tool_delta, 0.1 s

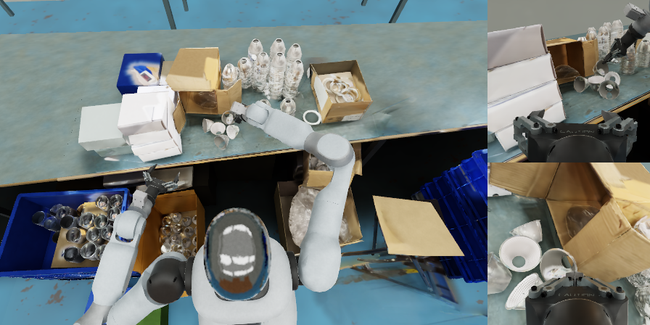R -74 1075 793, -39 72 58, 39 -43 81, 2. L -340 1021 470, 24 36 90, 94 15 -31, 101. Camera 1166, -2 90 44, 100 2 0

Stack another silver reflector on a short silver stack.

R518518461496504495498 L520535544486487535500
